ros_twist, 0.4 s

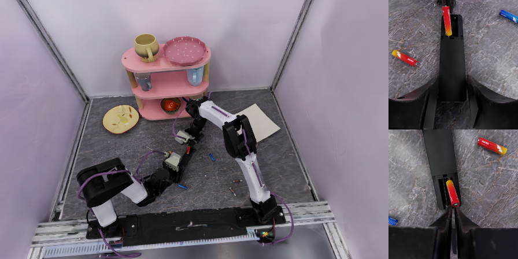R 344 -39 42, -40 42 -82, 67 74 5, 3. L 244 24 25, 79 -52 -32, -55 -83 0, 38. Camera -176 -25 925, 57 -3 -82, -7 -100 -1

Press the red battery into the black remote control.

right_twist: {linear: {x: -0.006, y: 0.006, z: 0.025}, angular: {x: 0.00, y: 0.00, z: 0.00}}
right_gripper: {position: 0.003}
left_twist: {linear: {x: 0.000, y: -0.001, z: 0.000}, angular: {x: 0.00, y: 0.00, z: 0.00}}
left_gripper: {position: 0.000}
